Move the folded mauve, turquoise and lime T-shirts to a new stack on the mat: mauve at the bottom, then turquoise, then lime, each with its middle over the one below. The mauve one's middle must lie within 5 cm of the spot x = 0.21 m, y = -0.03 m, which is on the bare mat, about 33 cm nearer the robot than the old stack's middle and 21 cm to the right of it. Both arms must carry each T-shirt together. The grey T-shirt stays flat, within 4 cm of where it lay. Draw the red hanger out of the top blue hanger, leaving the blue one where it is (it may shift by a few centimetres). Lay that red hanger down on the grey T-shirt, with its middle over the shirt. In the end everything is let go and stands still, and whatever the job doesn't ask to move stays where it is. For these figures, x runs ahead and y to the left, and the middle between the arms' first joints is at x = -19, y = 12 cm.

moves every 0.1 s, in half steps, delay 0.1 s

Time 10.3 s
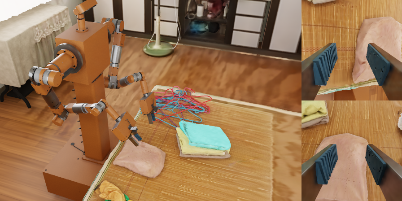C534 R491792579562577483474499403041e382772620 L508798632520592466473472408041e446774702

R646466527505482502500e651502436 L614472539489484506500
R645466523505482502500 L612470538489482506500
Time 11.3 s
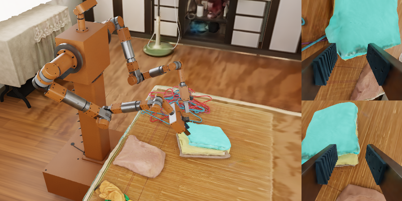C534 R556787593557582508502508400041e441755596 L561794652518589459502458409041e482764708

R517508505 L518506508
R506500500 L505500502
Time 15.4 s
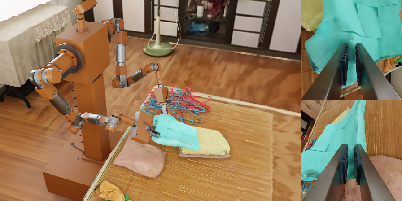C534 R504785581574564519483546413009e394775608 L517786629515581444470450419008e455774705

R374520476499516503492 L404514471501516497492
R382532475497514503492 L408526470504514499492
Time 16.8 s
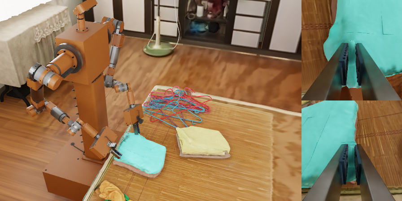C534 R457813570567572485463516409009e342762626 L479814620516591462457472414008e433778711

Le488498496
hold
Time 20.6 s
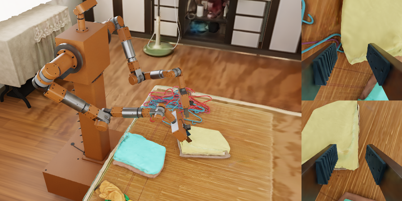C534 R556800592557582511504510401041e438757593 L558802649519595476504475403041e484762706

R515532499 L506540498
R521546499502502499500 L508556497502502499500
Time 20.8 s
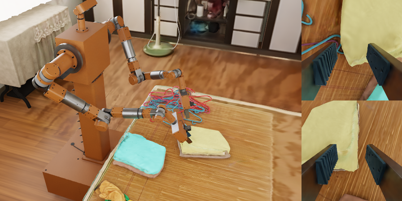C534 R557803592557582511504510401041e439757593 L559805648519595476504475403041e484763707

R523550500 L506564498
R522548501 L506562498
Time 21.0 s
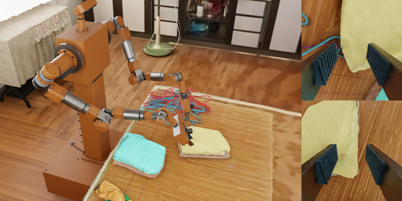C534 R560808592557581511503511401041e440756591 L560811648519595476503475403041e483764707

R518542502 L505552496
R515538501 L505544496
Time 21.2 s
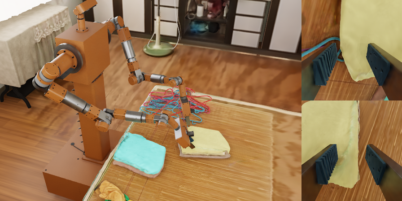C534 R562814592557581511503511401041e442755590 L561818647519595476503476403041e483764708

R511524500500500500460 L501528497500502500460
R507514502500500500460 L500518500500502500460
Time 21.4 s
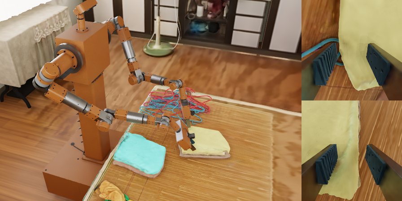C534 R563816592557581511503511401031e442755589 L561821647519595476502476403031e483764708

R503506501500500500469 L500508500502500499468
R500502500500500500481 L500502500502500499481
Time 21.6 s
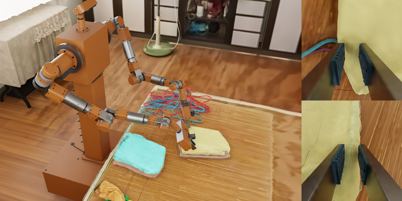C534 R564816593558581511503511401009e443754589 L561821647519595476501476403010e483764708

R500500500500500500491 L500500500498498501491
R500500500500500500492 L498500501498498501491
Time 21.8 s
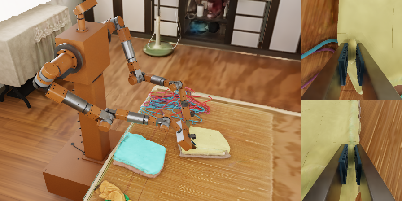C534 R564816592558581511503511401009e443754589 L561821647519595476501476403009e483764708

R500500500500500500492 L498500501501498502491
hold
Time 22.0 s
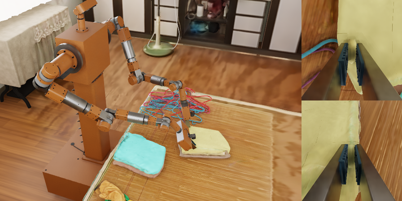C534 R564816592558581511503511401009e443754589 L561821647519595476501476403009e483764708

hold
hold
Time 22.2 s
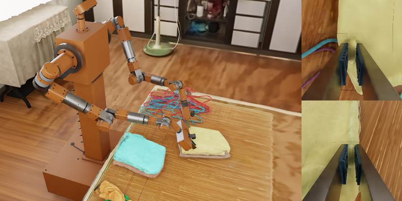C534 R564816592558581511503511401009e443754589 L561821647519595476501476403009e483764708

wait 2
R501492502506500498492 L501490497497500499491
R501484502510500498492 L501480497493500498491
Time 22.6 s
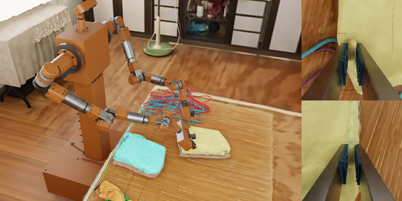C534 R564815592558580513503514401009e443754588 L561820647519595475501475403009e483764709

R497470503520500497492 L500460496488500496491
R496454508528500496492 L499442492485502495491
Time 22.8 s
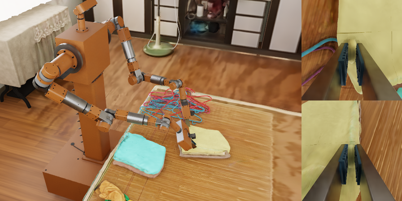C534 R564812593559579518503520402009e443755588 L560818647520594473502472404009e482765709

R488438502526500495492 L492426490486504492491
R480426499523500492492 L486414490490504489491
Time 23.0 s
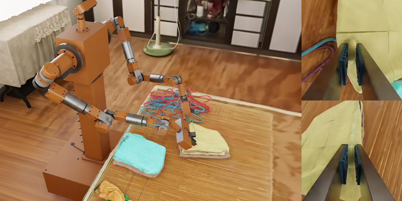C534 R563806593560576526503530405009e441756588 L560809646522592467501466406009e481766710

R469416497517502489492 L476402487494506489492
R466410493513504489492 L472398489497506491492
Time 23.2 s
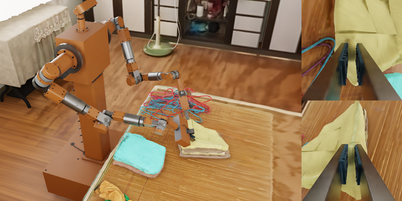C534 R560796592563571531504537407009e439758589 L557800646524590465498464407009e479766709

R450420493510506492492 L463410486497508491492
R438432489508508493492 L453424483497510491492
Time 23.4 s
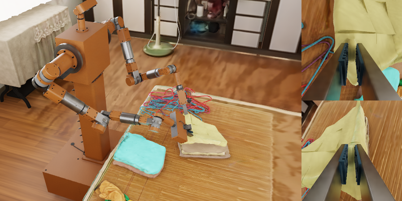C534 R555787591566568532502541409009e435760592 L554789644527589463494463407009e479766707

R414456481504512494492 L435450475498514494492
R390480479501516497492 L419476470499518498492
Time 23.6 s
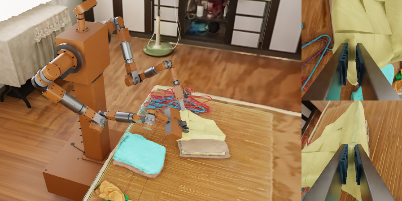C534 R546781589569565530500542409009e429764596 L547783642527588461490463408009e476767705

R379492478499516498492 L408492470500520500492
R370498477500516500492e398544531 L404496469500520500492
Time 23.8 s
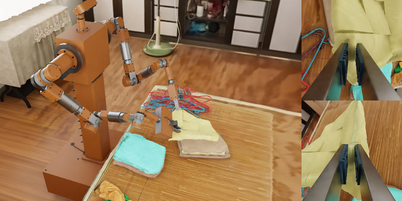C534 R533780587571565526494543410009e419768600 L537782639524588459483462409009e472768704

R368500476500518500492e395538526 L403496468499520498492
R368502476500518500492 L403496468499520498492
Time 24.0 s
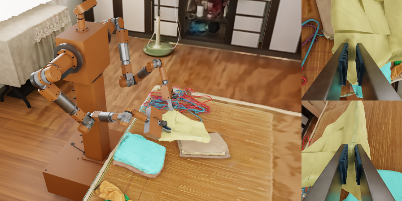C534 R516780584573565520487543411009e406773605 L524781634521588457475462411009e465770703

R368502478501518502492 L402498470502520499492
R370502476499518503492 L404498469502520499492
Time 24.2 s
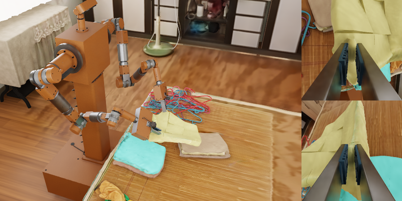C534 R505780581574565516482543412009e397775607 L516781632519588457471463412009e462771702

R377514477500516504492 L408510470501518504492e472510504
R385530478499514509492 L411524473504516505492e476510509
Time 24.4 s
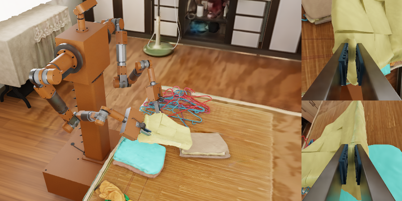C534 R492780579574566512476543413009e387775611 L506781628515588455466462414009e458772702

R392548478499512513492e399502509 L416542475509514507492
R401560479499508515492e407500502 L420556474512510510492
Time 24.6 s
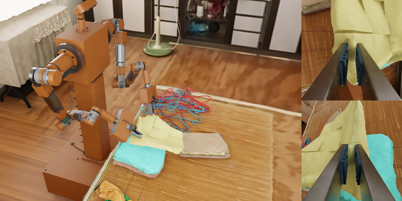C534 R481785577572569508470541414009e377775613 L497786626511590458463464414009e455773702

R410564480495506517492 L426558478514508508492
R422562480494506517492 L434556484513506506492e478506504
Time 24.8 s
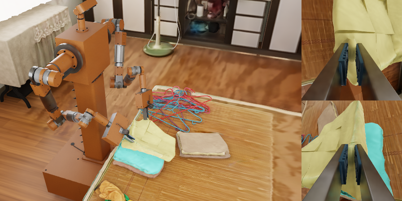C534 R471791574568573505465538414009e368775613 L489792624507592463461468414009e451773702

R439556486488504515492 L452552492515504501492e489504504
R458550490483502513492 L468548499518504496492
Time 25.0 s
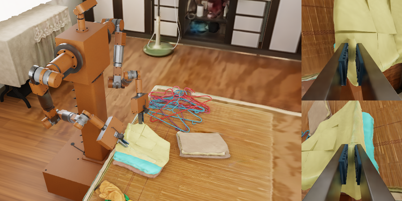C534 R464797572564577500462532413009e361773615 L484797622505594467461472413009e449774702

R471544496483500511492 L479542501517502494492
R478538498482500509492 L484536504517500494492
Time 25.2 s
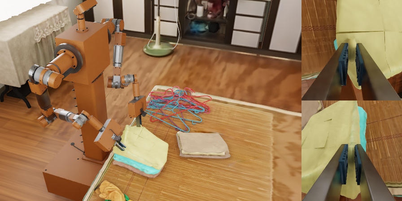C534 R461802571561579495460525412009e356772617 L481802623507596473459478411009e448774702

R483530500488498507492 L489526504513502495492
R489518500493498505492 L492516503508502497492
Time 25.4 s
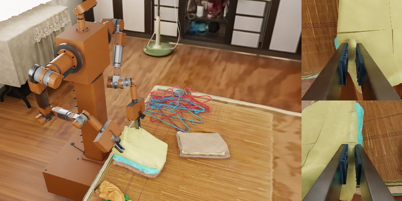C534 R460805572559580491460520410009e354770618 L480805622509597478458483411009e448773701

R496508500 L496508501
hold
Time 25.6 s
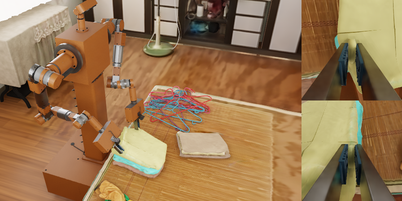C534 R460805572559580490460518410009e353770619 L479806622510597479458485411009e448773701

hold
hold
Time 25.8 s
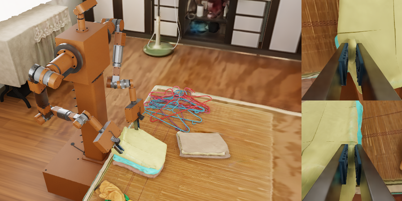C534 R460805572559580490460518410009e353770619 L479806622510597479458485411009e448773701

hold
hold
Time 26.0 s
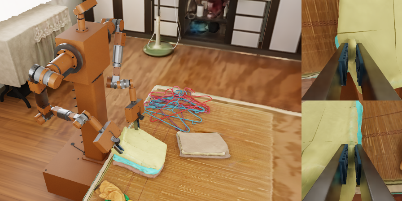C534 R460805572559580490460518410009e353770619 L479806622510597479458485411009e448773701

R497502499500500500509 L502500499500500500509
hold
hold
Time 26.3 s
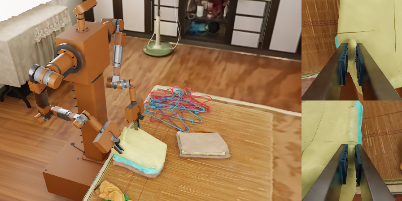C534 R459806572559581490460518410009e353770619 L479806622509597479460484410010e448773701

hold
hold
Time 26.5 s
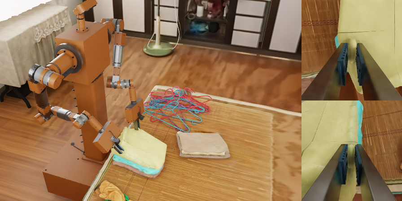C534 R459806572559581490460518410009e353770619 L479806622509597479459485410010e448773701

hold
R500490500500500500527 L498490501500500500527
